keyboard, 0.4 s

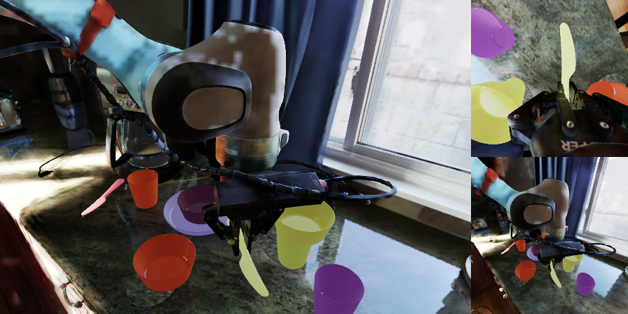R 15 367 367, -2 100 -2, -97 -2 -23, 16. Camera 481, 1 47 88, 100 -1 0

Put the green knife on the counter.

> f38 e10 x16
